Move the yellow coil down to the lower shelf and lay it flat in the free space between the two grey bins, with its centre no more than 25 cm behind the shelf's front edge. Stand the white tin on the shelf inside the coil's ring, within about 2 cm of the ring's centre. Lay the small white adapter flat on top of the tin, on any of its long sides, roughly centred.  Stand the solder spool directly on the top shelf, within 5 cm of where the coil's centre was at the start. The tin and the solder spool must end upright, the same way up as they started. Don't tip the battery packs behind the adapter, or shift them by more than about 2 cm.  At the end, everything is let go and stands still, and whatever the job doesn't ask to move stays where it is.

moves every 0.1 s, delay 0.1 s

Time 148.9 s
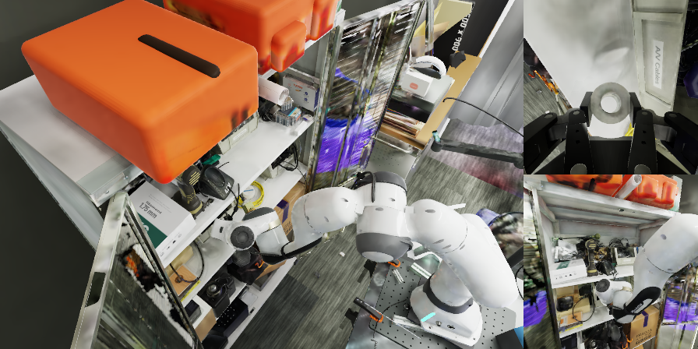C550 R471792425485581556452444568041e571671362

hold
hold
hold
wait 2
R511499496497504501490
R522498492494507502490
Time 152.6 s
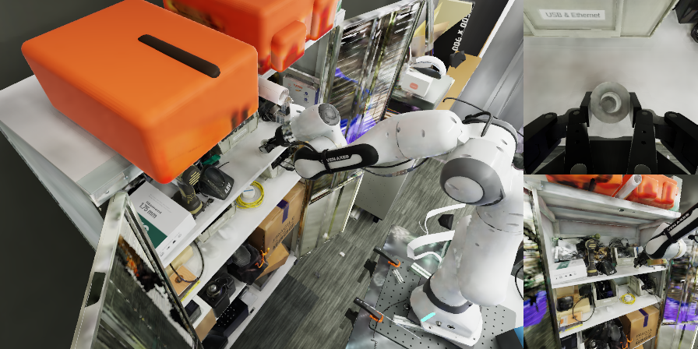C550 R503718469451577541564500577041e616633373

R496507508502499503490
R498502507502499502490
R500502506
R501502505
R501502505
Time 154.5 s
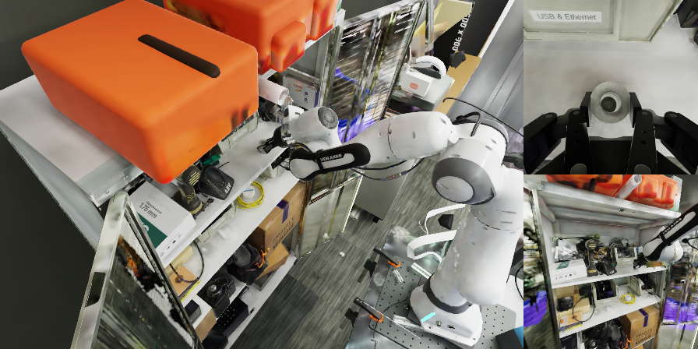C550 R501721472448575542563500577041e613635375

R500500499500500500517
R499494500501500501509
R499491499
R499491499
R500493498
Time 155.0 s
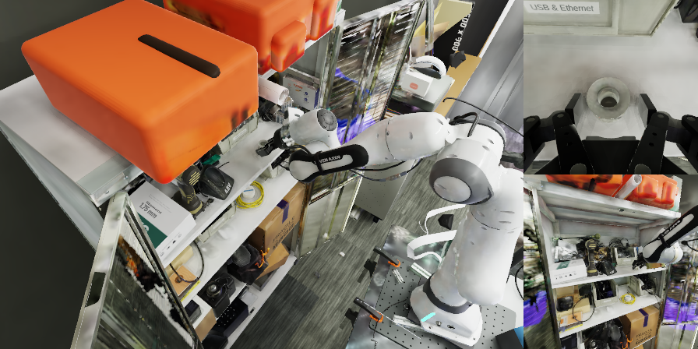C550 R501723472449575542563500577064e612636375

R500494498
R500496498
R500498498
R500501498
R503492496
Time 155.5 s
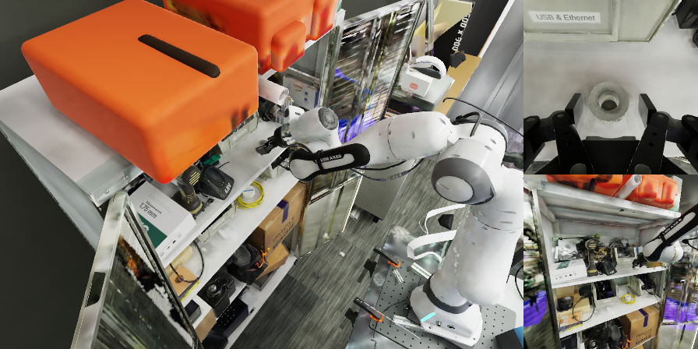C550 R501721472448574543563500577064e613635375

R505483496
R510469495499503499500
R515459495498506499500
R520468499497514499500
R518481501497514499500
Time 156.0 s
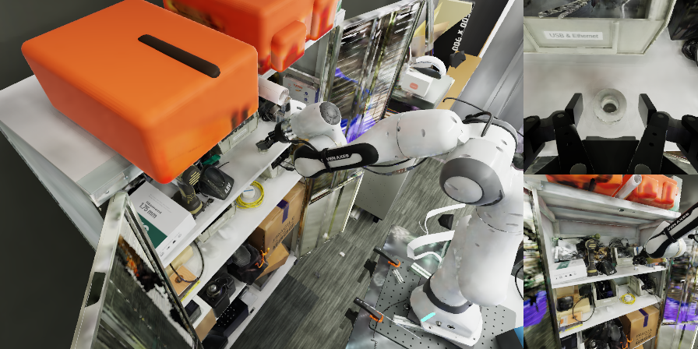C550 R501714472448573544564499577064e616633373

R521494507497522499500
R522503512497528498495
R524505516497534498495
R525502520498537499493
R523498522499538500500
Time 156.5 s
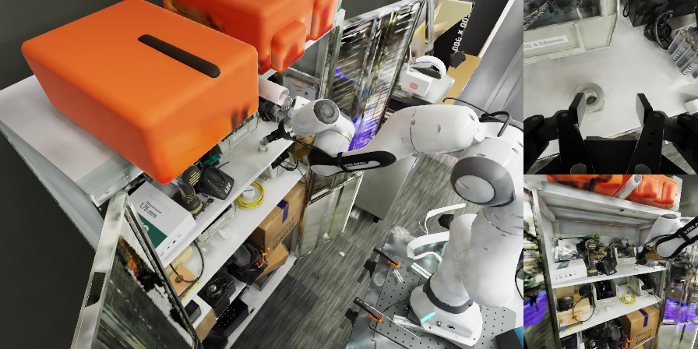C550 R509710473462576553581500558058e621631371

R522496524500538500495
R521496525501538499500
R519497526502538499500
R518497527502538498500
R517497527503538498495
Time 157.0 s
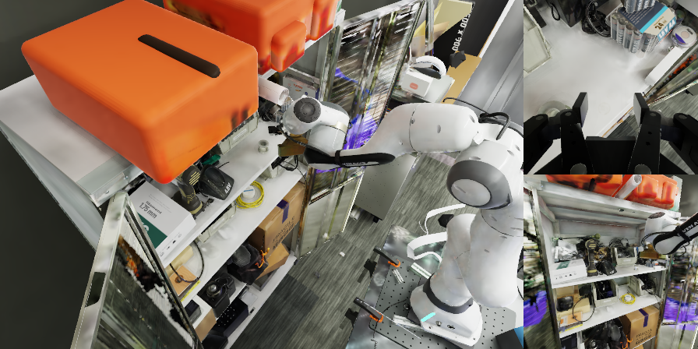C550 R521710479491579560599501512053e617632370

R516498527502538498495
R515499525502538499493
R514500524501538500500
R512500522501536500500
R510501522501533500500
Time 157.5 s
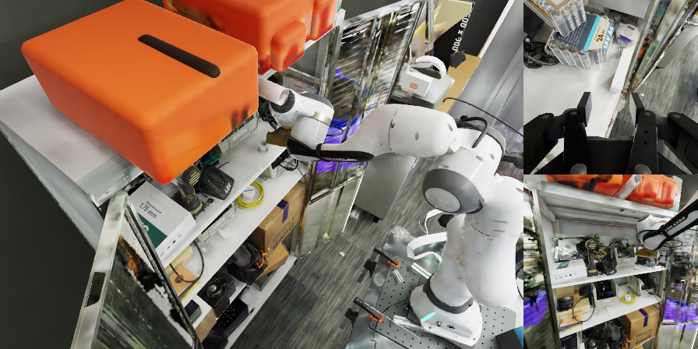C550 R530710485518579558596500471045e608636370

R506501519502526500500
R503502517502521499500
R498502512502514499500
R495502508501509500500
R494502505501506500500
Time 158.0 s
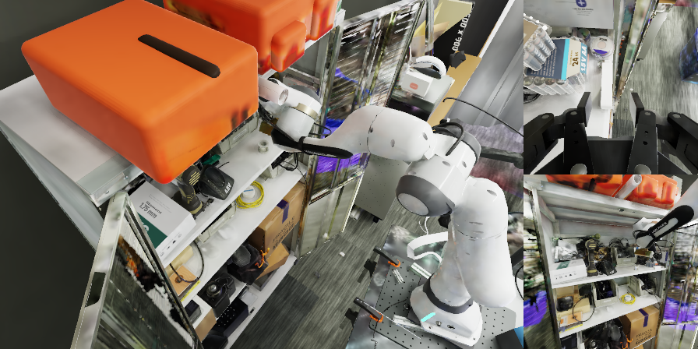C550 R535710490535579550583500444045e597643373

R495502504500504500500
R495502503500504500500
R496502503500503500500
R496502503
R496502502
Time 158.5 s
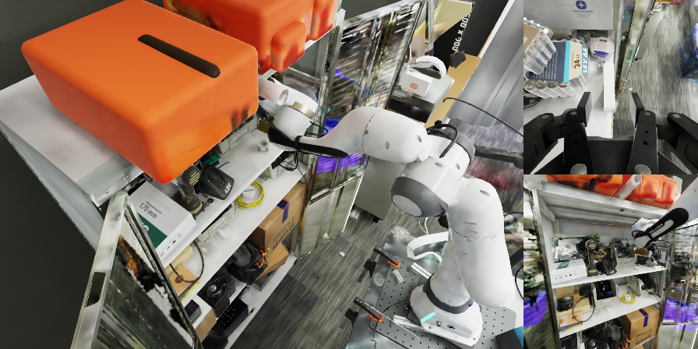C550 R534710491536579549581500441045e595645374

R498502501
hold
hold
hold
R500499498
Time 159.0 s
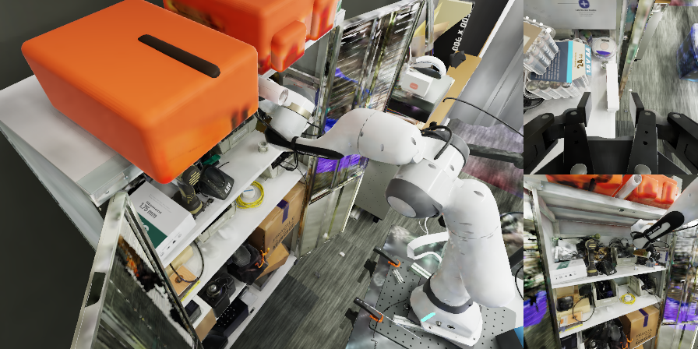C550 R533710491537579549580500440045e593647374

R500499498
R500500498
R501500498
R501500498
R501500498
R501500498
R501500498
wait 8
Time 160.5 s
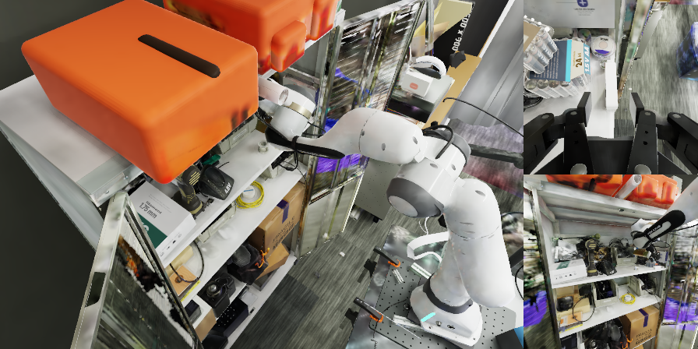C550 R533710491537579549580499440045e594646374

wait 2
R502507504
R504515507
R505522509
R504525511
R502524511
R500522510
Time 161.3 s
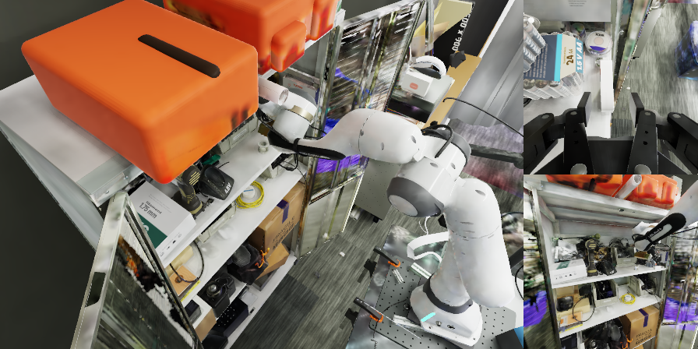C550 R536716491537580548580498440045e594646375

R499520510
R498519510
R497514510
R497509510
R496504510
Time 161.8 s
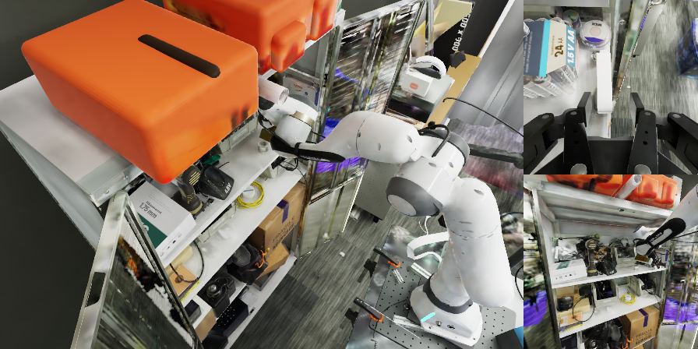C550 R537722492537580547580498440045e594647375

R496502509
R496502509
R497502508
R498501507
R498500505
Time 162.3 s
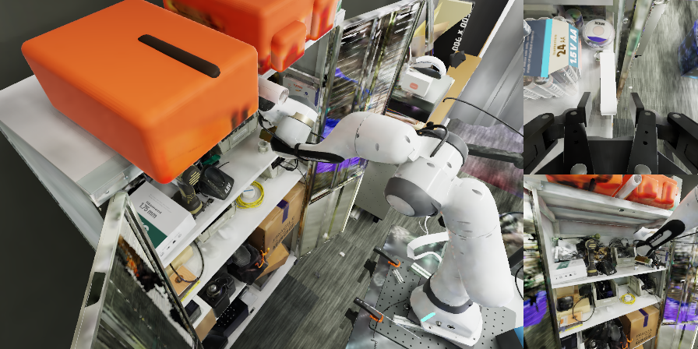C550 R536723493536580548580499440045e593647376

R498498504
R499497503
R500497502
R501497501
R502498500
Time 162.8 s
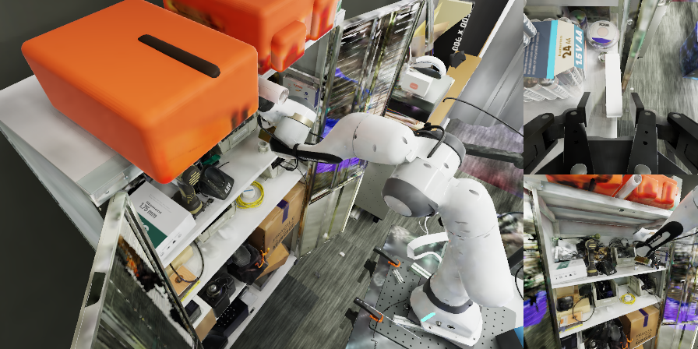C550 R535723494536579549580500441045e592648376

R502499499
R502500499
R502500499
R502500499
R502500498
R502500498
R502500498
R502500498
R501500498
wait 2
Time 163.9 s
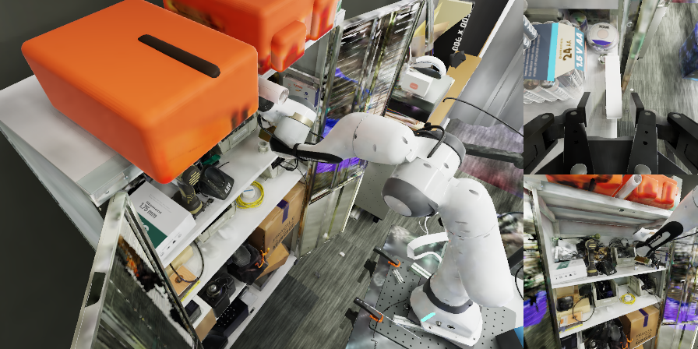C550 R536723495537579549580500441045e592648376

R500500499500500500460
R500500499500500500460
R500500499500500500460
R500500499500500500465
R500500499500500500475
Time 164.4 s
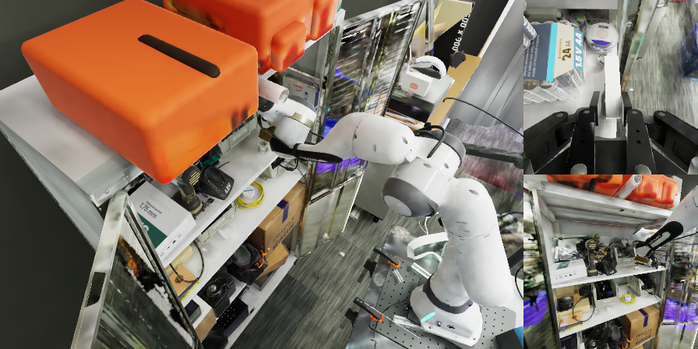C550 R536723494537579549580500440021e592648376

R500500499500500500482
R500500499500500500483
R500500499500500500483
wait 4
R501491499
R501481498
R502474495
R503469492
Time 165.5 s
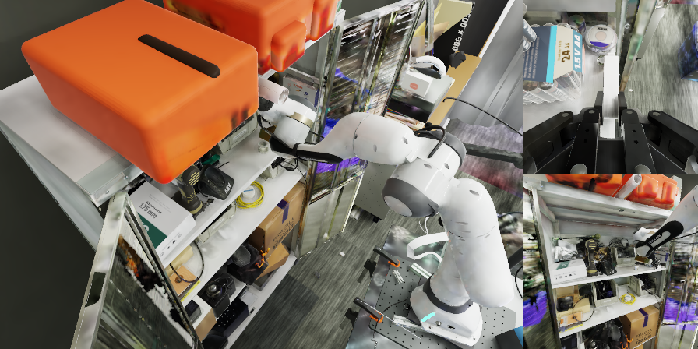C550 R536721494538578549580499440017e593648376

R502475493
R501483495
R500491497
R500496499
R500498499
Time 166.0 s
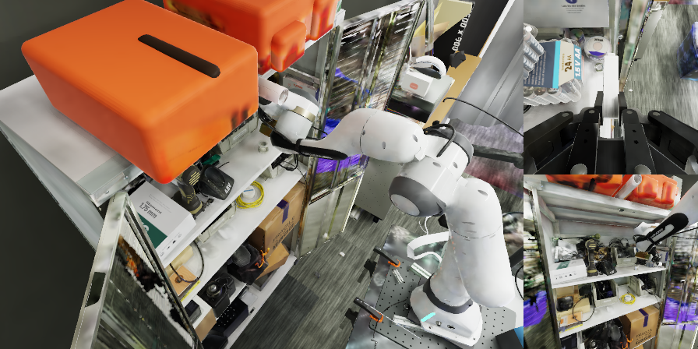C550 R537715492537579549580500439017e595646375

R500498499
R500498499
R499498499
hold
hold
hold
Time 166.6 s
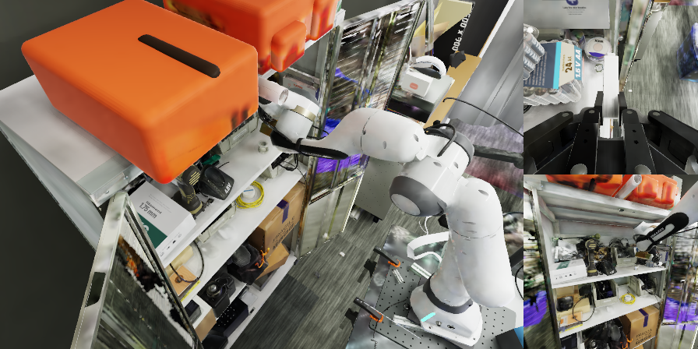C550 R537714492537579549580500440017e595645375

hold
hold
hold
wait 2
R505500492498496502490
R510499483497491503490
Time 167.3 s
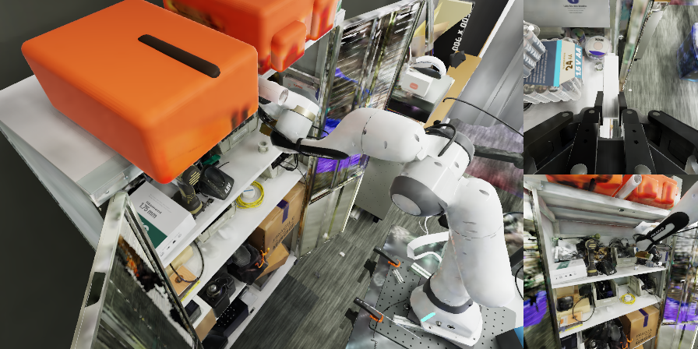C550 R537714492537579549581499441017e597644374

R518498466494483505490
R523497451491475507490
R526506437488469508490
R528515429485464509490
R522536430485462508490
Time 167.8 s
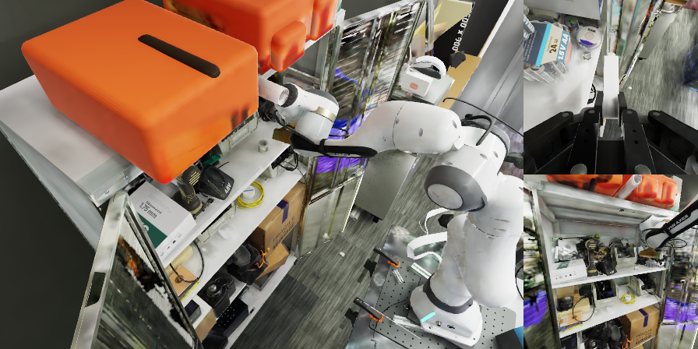C550 R543712483526582551591497460017e612635371

R516553434486461507490
R506571446489463506490
R498583457492466504490
R494588469494470503490
R492589480496472502490
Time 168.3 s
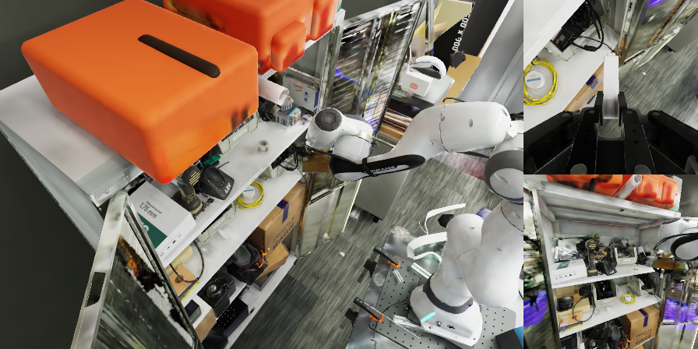C550 R546728464501590544600498501017e635628369

R491588488497474501490
R490589493497475501490
R487588497499476500490
R484588501500476500490
R474585506503475502490
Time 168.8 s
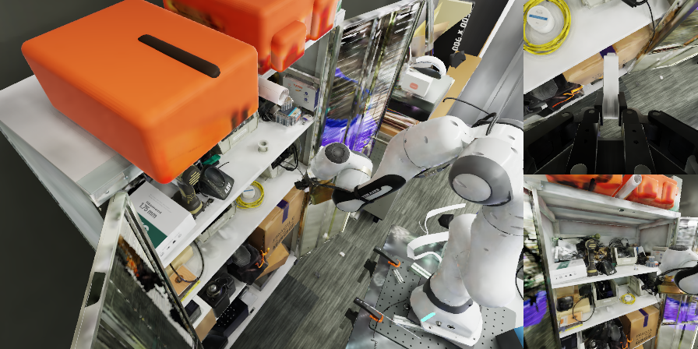C550 R541762453484592535591500541017e619633372

R465582512505475503490
R450566524508477507490
R436551534511479509490
R425533543513483512490
R420522547514485514490
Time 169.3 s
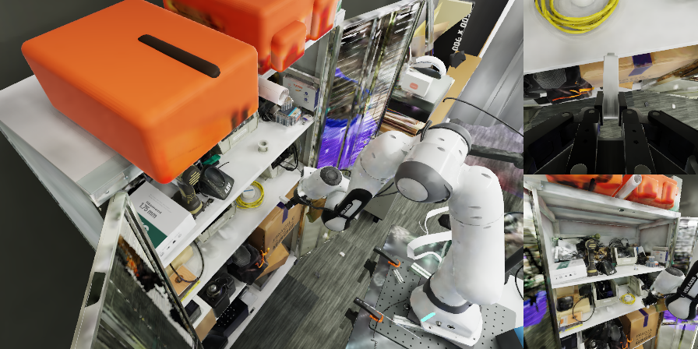C550 R526785453468589533572501569017e598647384

R422516550512489513490
R427514553510491511490
R436514555507495507490
R442514556505497505490
R457518549503499503490
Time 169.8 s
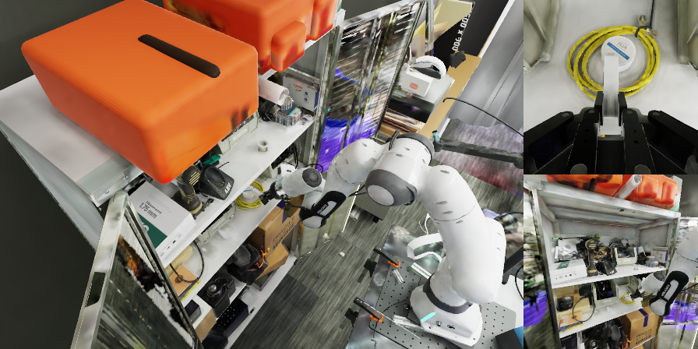C550 R498787465452580537562501578017e588664393

R468522540
R482525529
R491527520
R497523514
R500518511
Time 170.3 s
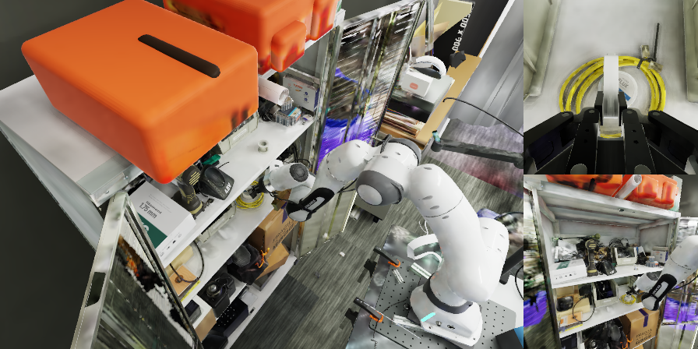C550 R488791474450578538561501579017e586674400

R502513510
R503511509
R504509508
R503507505
R501504502
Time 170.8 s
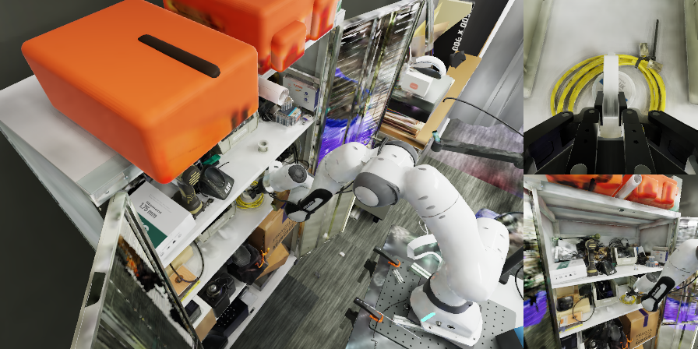C550 R488794477450578538562501579017e585678402

hold
hold
R501501499
R501501498
R501501499
R501501499
R501501499
R501501499
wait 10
R501501499500500499527
R501501499500500499527
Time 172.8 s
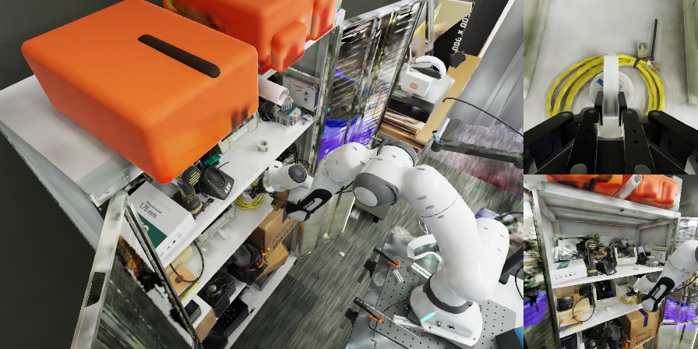C550 R488795477450578538562501579017e585678402

R501501499500500499527
R500498500501500500520
R500496502501501501511
R499495502
R498494502
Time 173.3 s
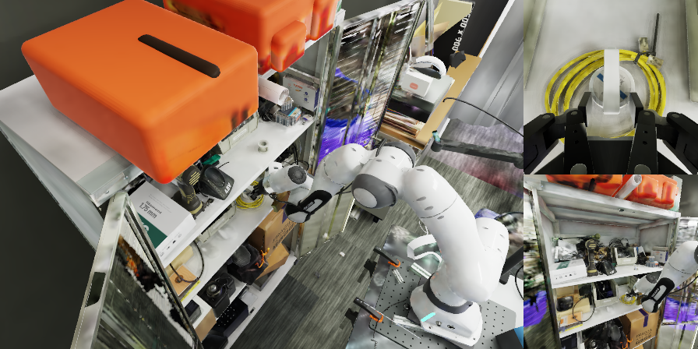C550 R489796477452579538561499579044e584679402

R498494501
R498495501
R498495501
R499496500
R499497500
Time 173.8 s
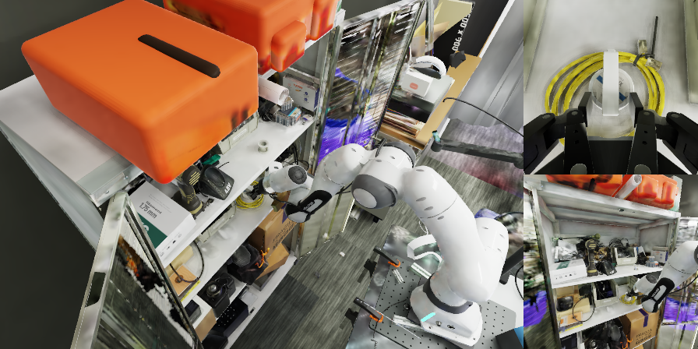C550 R488795477451578539561499579044e584679401

hold
R507493493
R515488488
R525482470498498498500
R532478455497497496500
